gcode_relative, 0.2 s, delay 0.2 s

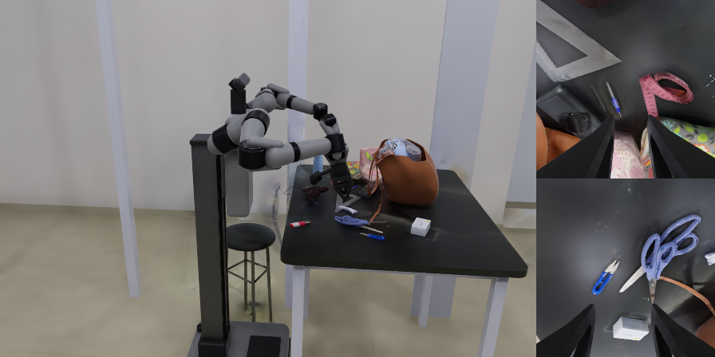R 439 -203 156, 23 11 -97, -6 99 10, 44. L 429 234 139, 14 10 -99, -57 82 0, 26. Base. Camera 301 -1802 796, -8 94 -34, 100 9 0

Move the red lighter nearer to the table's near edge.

T1 G91 G1 X-20.5 Y15.2 Z-14.7 A-1.1 B2.0 C3.6 S44.5
T2 G91 G1 X0.0 Y0.0 Z0.0 A0.0 B0.0 C0.0 S25.7
